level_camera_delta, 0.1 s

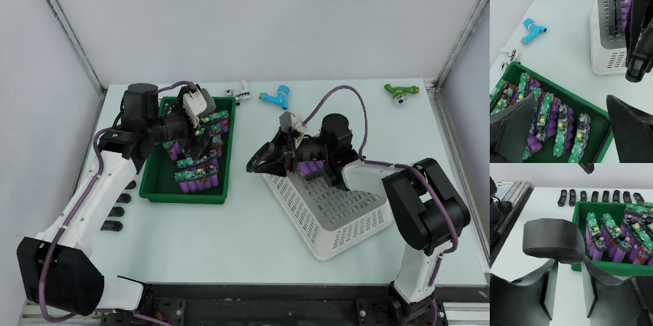R -11 764 490, -100 0 -7, -7 2 100, 26. L -119 685 539, 77 40 50, 45 22 -87, 79. Camera 963, -5 84 54, 100 6 0

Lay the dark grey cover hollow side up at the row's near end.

R500500500500500500474 L556503435480534517501
